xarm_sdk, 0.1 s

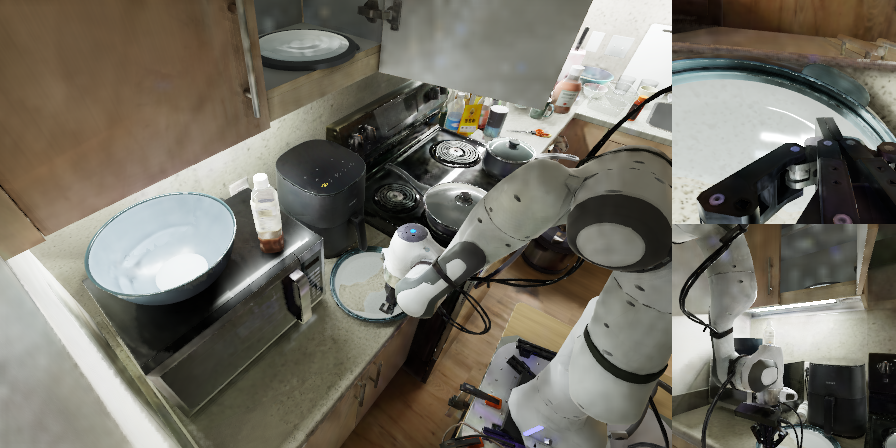R 439 -14 18, 4 1 -100, -1 100 1, 0. Camera 235 532 930, 43 -57 -70, -80 -60 0
arm.set_servo_cartesian([438.9, -13.9, 17.9, 179.4, 2.3, -179.3])
arm.set_gripper_position(0)

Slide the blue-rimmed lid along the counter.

arm.set_servo_cartesian([422.6, -5.6, 19.5, 179.7, 1.9, -179.4])
